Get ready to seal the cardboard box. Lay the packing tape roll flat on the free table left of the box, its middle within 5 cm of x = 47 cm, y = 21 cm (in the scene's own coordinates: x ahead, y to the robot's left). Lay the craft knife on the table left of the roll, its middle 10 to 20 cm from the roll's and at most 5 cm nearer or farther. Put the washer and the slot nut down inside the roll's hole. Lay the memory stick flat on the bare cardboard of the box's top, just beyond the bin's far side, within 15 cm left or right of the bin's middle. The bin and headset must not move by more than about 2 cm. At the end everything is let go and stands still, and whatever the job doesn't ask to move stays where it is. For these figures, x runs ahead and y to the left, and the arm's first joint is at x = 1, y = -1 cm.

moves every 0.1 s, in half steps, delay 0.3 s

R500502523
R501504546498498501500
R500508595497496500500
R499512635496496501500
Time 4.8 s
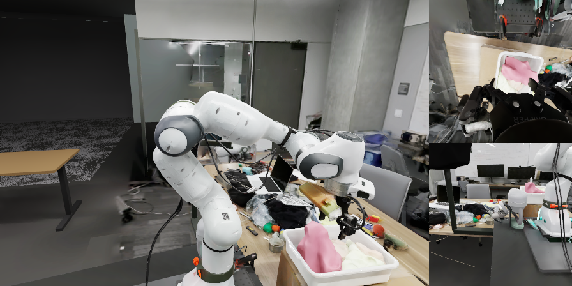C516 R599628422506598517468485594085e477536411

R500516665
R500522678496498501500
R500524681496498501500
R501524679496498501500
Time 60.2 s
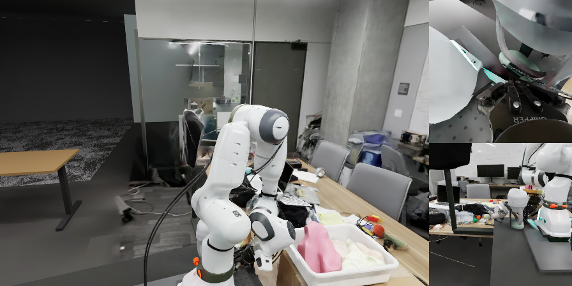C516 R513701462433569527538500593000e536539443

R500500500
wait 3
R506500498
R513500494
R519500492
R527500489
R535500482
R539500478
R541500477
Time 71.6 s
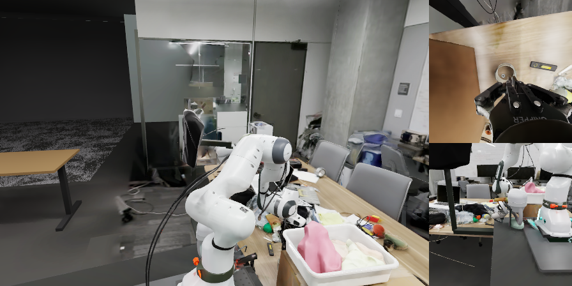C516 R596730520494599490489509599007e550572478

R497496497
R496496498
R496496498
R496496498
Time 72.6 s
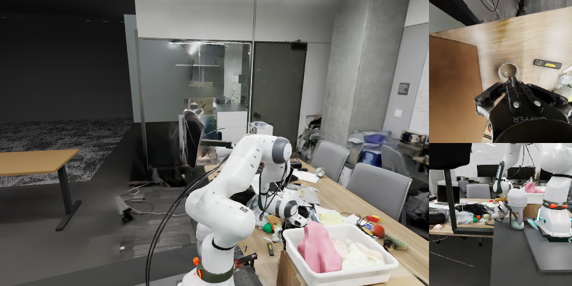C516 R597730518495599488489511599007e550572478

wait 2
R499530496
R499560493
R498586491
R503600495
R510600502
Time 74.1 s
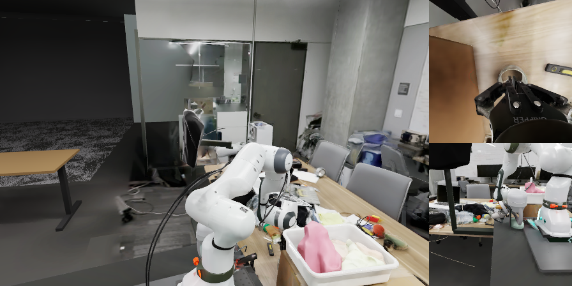C516 R596746515494599485488514598007e554584483

R507540512507502499493
R506540513507502499493
R504536512507502499493
R504530512509502498493
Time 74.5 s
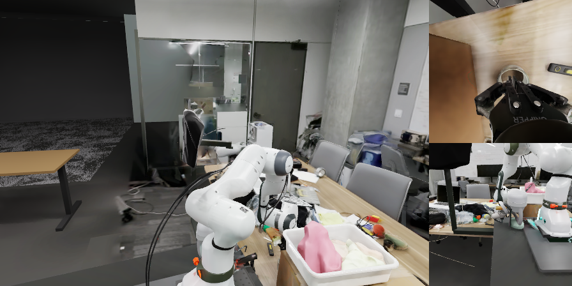C516 R596749515494599485488514598007e554587483

R504526512509502498493
R504524512509502498493
R504522512507502499514
R503522510507502499509
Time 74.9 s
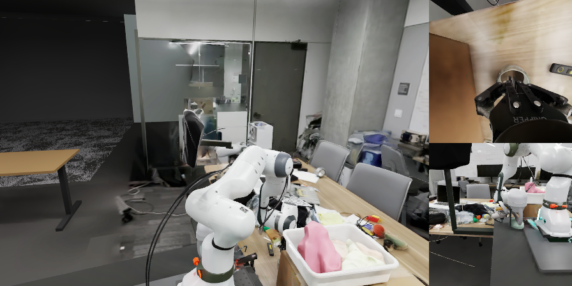C516 R597751515494599485488514598007e555589484

R502520509506502501509
R501516507
R501508504
R501502504
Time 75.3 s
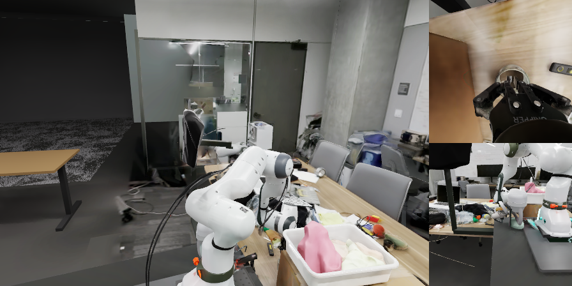C516 R597752516495599486488513598015e555590484

hold
R500496500
R499496498
R497496497
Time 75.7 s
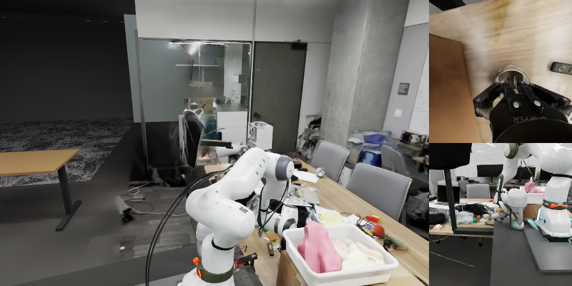C516 R597754517495599488490511599016e556592484

R497496497
R497496497
R497496497
R497496497
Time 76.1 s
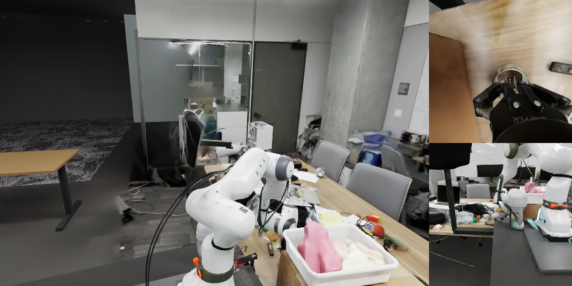C516 R598754517495599489489511599016e556591484

R497496497
R497470497
R497444497
R496410501500502500500
R493380501498504501500
R482376532497522500500
R475382564499540498500
R468410603499560496500
R464440630498574494500
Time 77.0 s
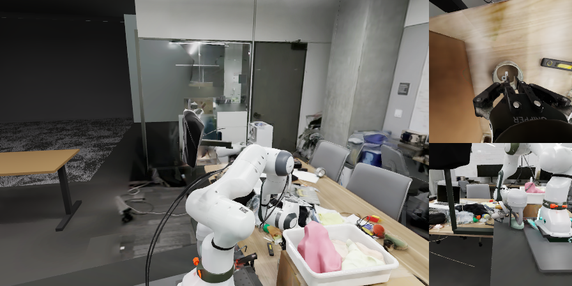C516 R599745520495599491491509599016e554585483

R469474646497582493500
R478496654498584491500
R486520658497586490500
R495540659497586490500
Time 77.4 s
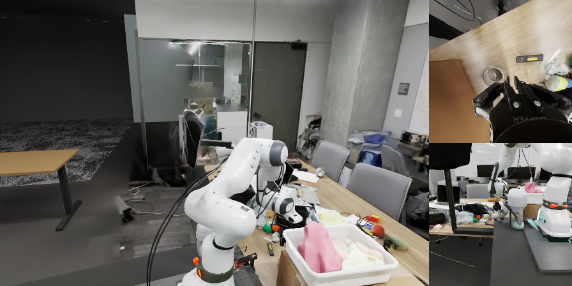C516 R595731535493600495519506598016e547578484

R498554656497584490509
R501564656498582491509
R503562637498570491507
R503558618498560491500
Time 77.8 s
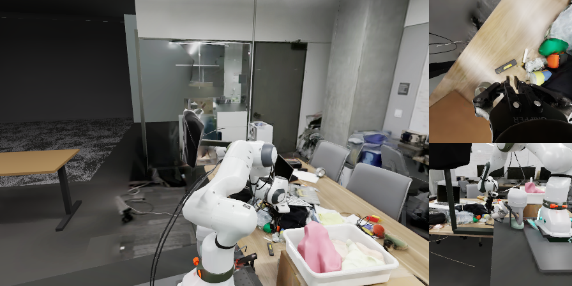C516 R590729559494600499558504581017e539585492

R505550591498546491500
R504540574497536493500
R503530549498524494500
R502520532496514495500
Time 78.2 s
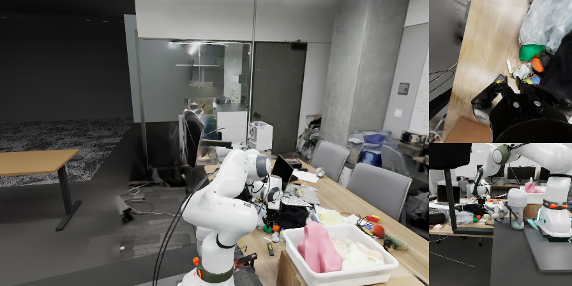C516 R589735577497600501583502556025e536601498

R501514517496508495500
R500510510495506497500
R498508507496504498500
R497508505496504498500
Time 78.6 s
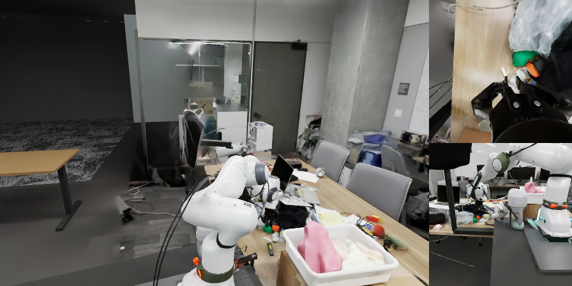C516 R590739584498600502588501547025e535610499

R495508504
R497506503
R497504500
hold
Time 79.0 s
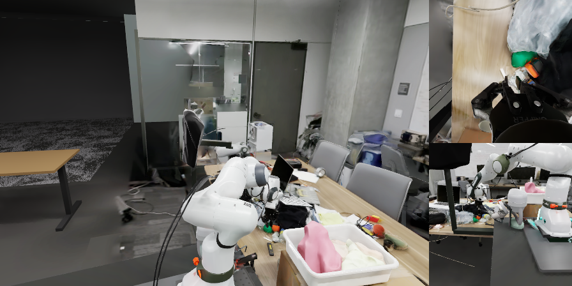C516 R590739585499600501589501546025e535612499

hold
R502498499
hold
hold
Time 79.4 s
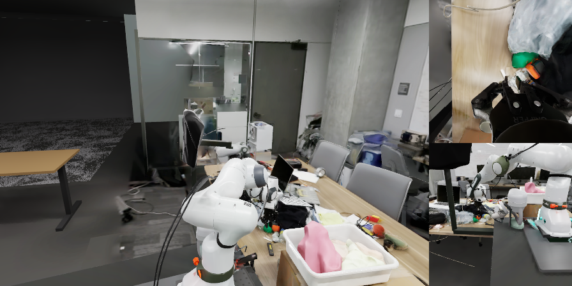C516 R589740585500600500589500545025e534614500

hold
R499522498
R497546497
R497566497
R499572498
R503566503
R505556506
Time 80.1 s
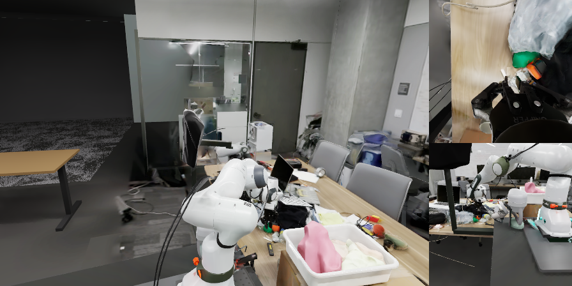C516 R589741585500600499589501545025e534615500

R506544511
R506534511
R506522511
R505518509
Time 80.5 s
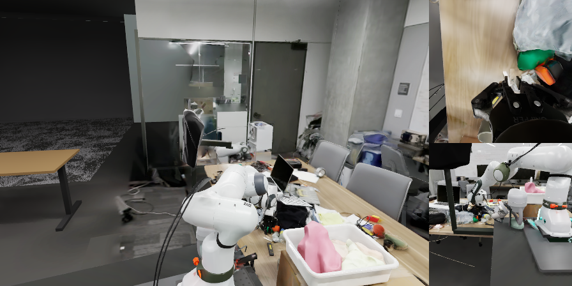C516 R588752583500600498589501545025e535624498

R505518509
R505516506
R504518505
R505518503
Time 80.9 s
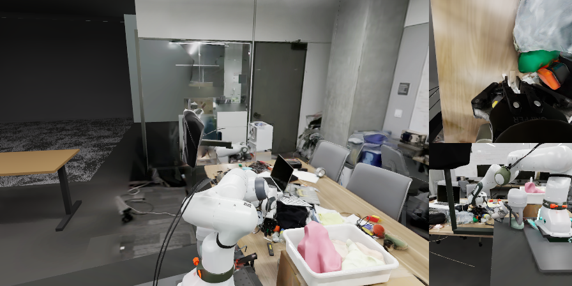C516 R589755584500600499589501545025e535629497

R505516503
R505512503
R505508503
R506510501
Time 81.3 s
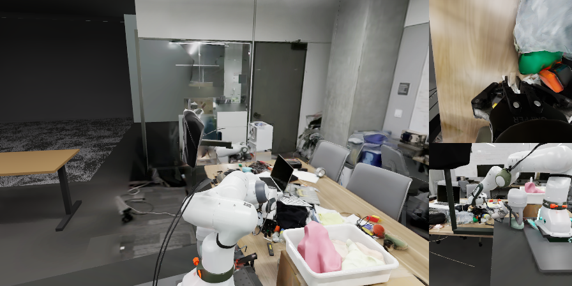C516 R588757584499600499589501545025e536632496

R504510499
R503510497
R502508496
R502508496
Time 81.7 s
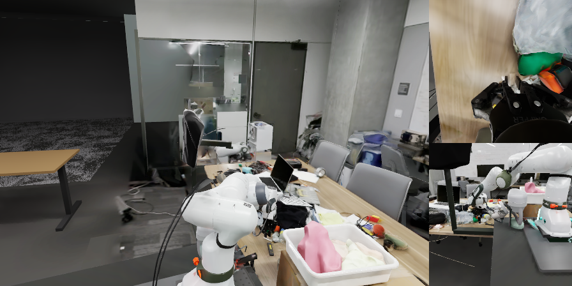C516 R589758585499600500589501545025e536634495

R501508494
R501508494
R501508494
R501508494
R501508494
R501508494
R501508494
R501508494
R501508494
R501506494499498498475
R501502494499498498475
R499502496499498498477
